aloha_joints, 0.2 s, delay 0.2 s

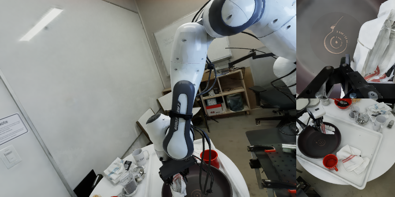R joints 20 30 -10 -128 10 157 61, 528 74 109, -2 -1 -100, 86 51 -2, 55. Camera 301 570 649, 40 -89 -21, -88 -32 -34
[0.345, 0.530, -0.182, -2.235, 0.179, 2.747, 1.070, 0.61]

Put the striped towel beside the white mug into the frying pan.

[0.328, 0.572, -0.156, -2.241, 0.213, 2.810, 1.064, 0.18]
